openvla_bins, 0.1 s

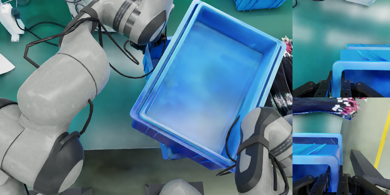R 368 151 863, -10 29 95, 22 94 -26, 17. L 0 -180 926, -9 28 95, 97 -18 15, 18. Camera 1167, 9 -28 -96

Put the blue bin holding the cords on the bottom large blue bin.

130 127 128 128 128 128 0 130 128 128 128 128 128 1
